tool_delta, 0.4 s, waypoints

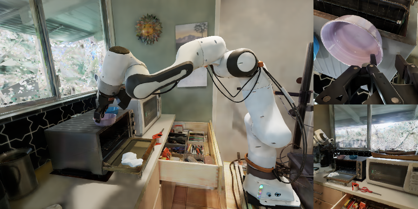R -279 216 701, -44 83 34, -13 32 -94, 37. Camera 757, -1 23 97, 100 5 0

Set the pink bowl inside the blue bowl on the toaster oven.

R502497515499498500501
